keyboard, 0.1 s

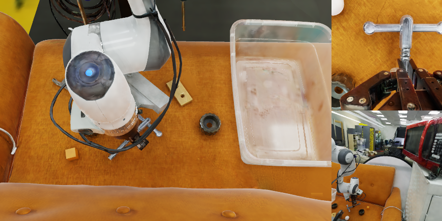R -91 641 249, 5 99 11, 73 4 -68, 11. Camera 675, 0 89 45, 100 0 0

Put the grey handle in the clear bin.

> d12 r21 w2 e2 x11
